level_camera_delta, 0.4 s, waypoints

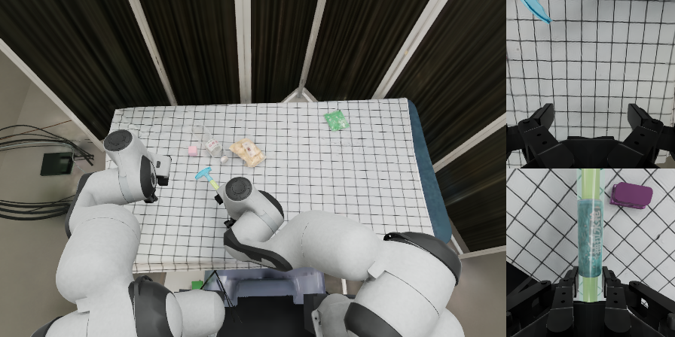R -35 1042 254, 0 100 0, 78 0 63, 26. L -329 966 349, 0 100 0, -2 0 -100, 85. Camera 1166, 0 92 40, 100 0 0

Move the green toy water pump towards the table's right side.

R535503517500473500474 L499501501500500501500
